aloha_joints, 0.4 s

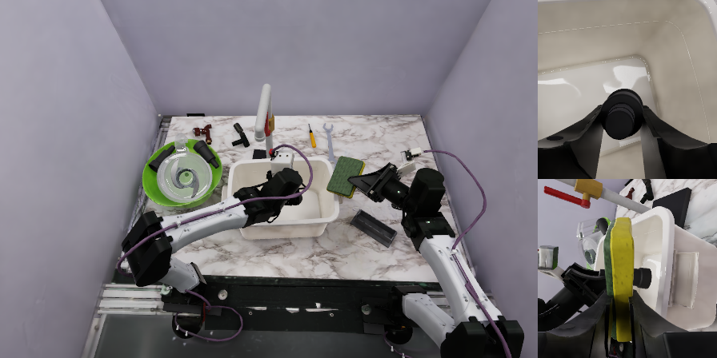R joints 6 56 40 2 -35 52, 296 -148 264, 72 66 -20, 19 -47 -86, 13. L joints -52 83 60 -15 -29 -39, 299 30 180, 81 -24 -54, -11 -96 25, 36. Camera -162 30 974, 53 8 -85, 10 -99 -3
[-0.912, 1.446, 1.042, -0.269, -0.500, -0.676, 0.39, 0.107, 0.986, 0.704, 0.032, -0.607, 0.915, 0.14]

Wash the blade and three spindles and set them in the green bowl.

[-0.884, 1.162, 0.933, -0.345, -0.334, -0.766, 0.00, 0.174, 1.122, 0.798, 0.146, -0.736, 0.694, 0.00]
